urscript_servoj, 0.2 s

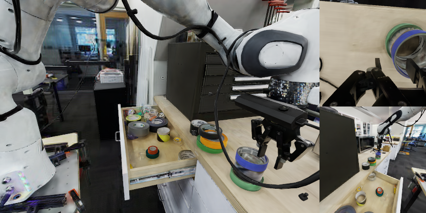R joints -31 36 -1 -86 1 124 -24, 608 -378 114, 2 -1 -100, 15 99 -1, 40. Camera 180 -539 388, 44 82 -36, 88 -47 2
servoj([-0.5393, 0.6242, -0.0227, -1.5053, 0.0222, 2.1699, -0.4268])
rq_move(132)

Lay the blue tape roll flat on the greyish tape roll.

servoj([-0.5367, 0.4698, -0.0257, -1.5989, 0.0180, 2.0852, -0.4188])
rq_move(8)
